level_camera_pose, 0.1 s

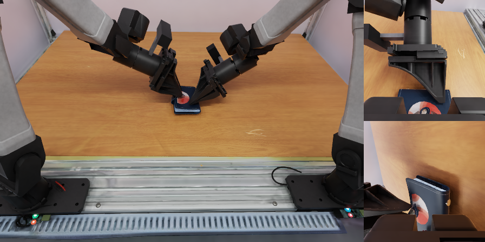R 40 390 460, -82 57 -11, 57 82 2, 0. L -4 379 488, 87 48 6, 8 -4 -100, 16. Camera 425, 2 71 70, 100 -2 0
R510597365418557489557582502000 L499595372587548506508496400016

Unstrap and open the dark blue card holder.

R511600366421561493561579503000 L498595373586550507509497400000
